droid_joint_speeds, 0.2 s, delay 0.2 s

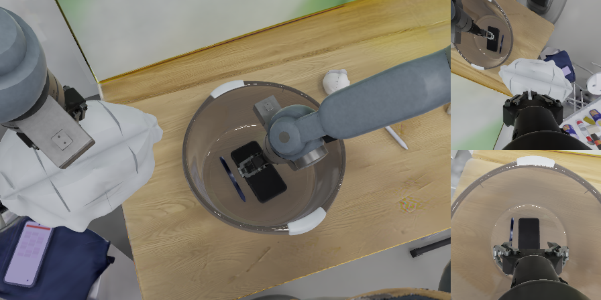R joints -125 -55 67 115 153 -11 41, 427 -155 77, 23 3 -97, 13 -99 0, 103. L joints 82 54 -71 -106 -25 -18 68, 469 182 410, 32 3 -95, -39 92 -10, 11. Camera 119 63 948, 39 -16 -91, -37 -93 0

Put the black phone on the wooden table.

[-0.15, -0.05, 0.01, -0.11, -0.05, 0.07, -0.03, 0.00, 0.00, 0.00, 0.00, 0.00, 0.00, 0.00, 0.00, 1.00]
